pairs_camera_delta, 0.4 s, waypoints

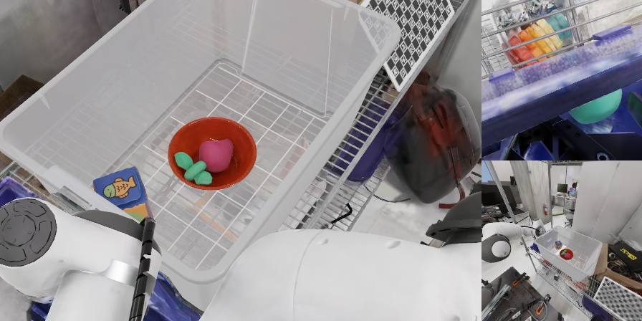R -266 199 824, -16 38 91, -61 -76 21, 77. Camera 840, 0 -56 -83

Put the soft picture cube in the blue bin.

position x=-6 y=-86 z=-127 rotation rx=-0.6 ry=-0.1 rz=+1.7 grip=-1
